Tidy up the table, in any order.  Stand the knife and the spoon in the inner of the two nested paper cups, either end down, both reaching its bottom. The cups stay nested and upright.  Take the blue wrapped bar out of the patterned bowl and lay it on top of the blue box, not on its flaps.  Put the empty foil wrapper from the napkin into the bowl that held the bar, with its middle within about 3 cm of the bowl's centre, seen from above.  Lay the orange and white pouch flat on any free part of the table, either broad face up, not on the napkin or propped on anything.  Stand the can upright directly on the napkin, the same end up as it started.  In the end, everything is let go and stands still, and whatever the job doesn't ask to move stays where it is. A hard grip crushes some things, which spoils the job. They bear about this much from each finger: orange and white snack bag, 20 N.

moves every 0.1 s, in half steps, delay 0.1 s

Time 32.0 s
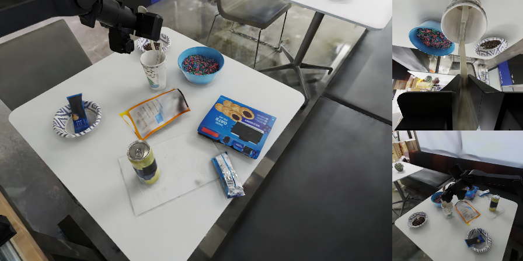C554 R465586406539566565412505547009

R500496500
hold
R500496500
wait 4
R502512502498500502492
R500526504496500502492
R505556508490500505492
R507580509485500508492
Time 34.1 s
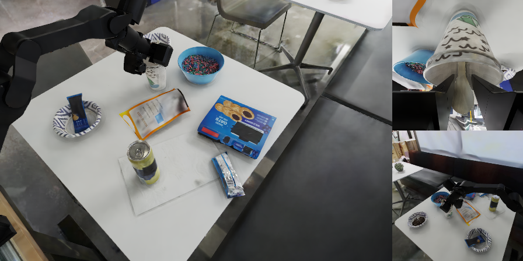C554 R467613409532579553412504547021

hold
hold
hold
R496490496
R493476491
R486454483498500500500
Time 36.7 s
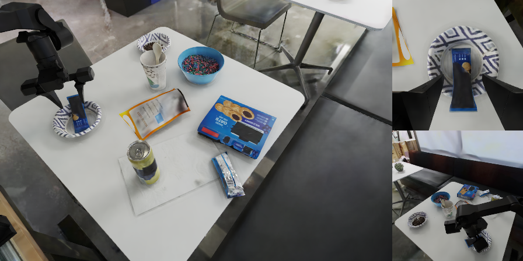C554 R404624363514594468406502466060

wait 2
R502512498496500502500
R501526494492498503500
R503544492492498503496
R503556494494498503500
R503546494
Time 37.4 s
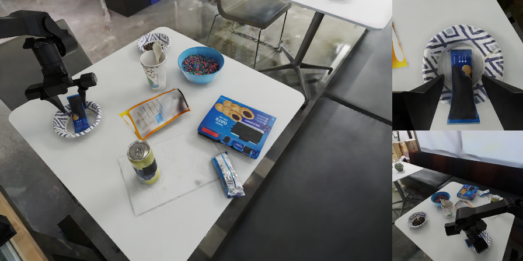C554 R405633361513592464406499465055

R502532496
R502514498500500500470
R500504500500500500470
R500502500500500500485
R500502500500500500494
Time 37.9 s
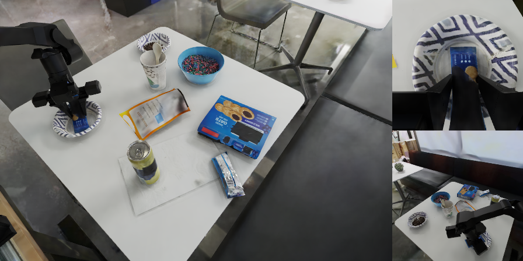C554 R406636361512593464406499465034

R500500500500500500494
R498500500500500500493
hold
R500486500500500500504
R500472498
R506450499504498502490
R512436499508498501490
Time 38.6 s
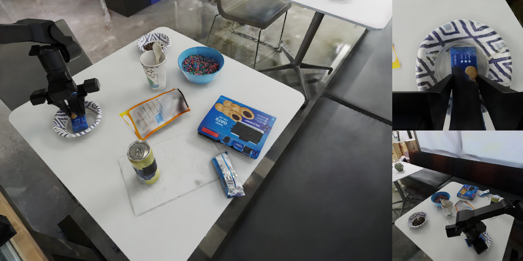C554 R406629361512593466406499465034

R540448500512490503504
R564468499515484504500
R592480494515478506500
R604482495519474504500
R610482494518470500500
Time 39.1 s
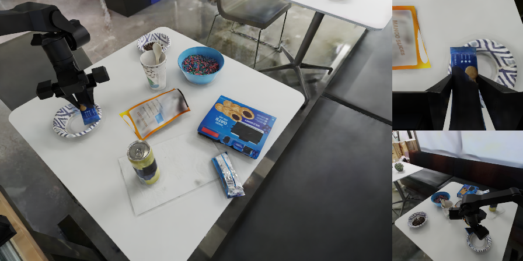C554 R422622360511597478412500452034

R610482496518468496490
R610484498515468492490
R610486498515466490504
R612488496513466487500
R612490496510466483500
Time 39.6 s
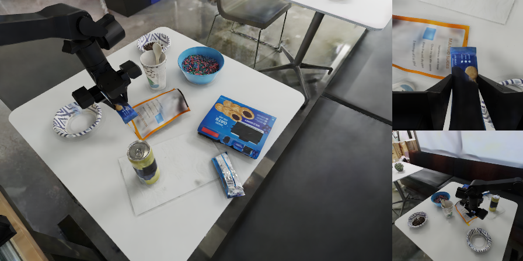C554 R453619360521598499432514428034

R612494494506464479500
R612494496504464477500
R612496496501464476500
R612496496499464474500
R612494496497464472500
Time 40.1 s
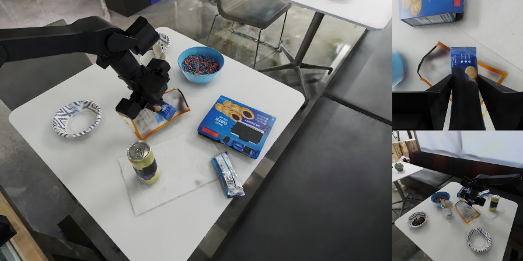C554 R481618359538592512462527411034

R612494496493462469500
R614498494488464467500
R614496496486466467500
R614498494484466465500
R612498494482466466500
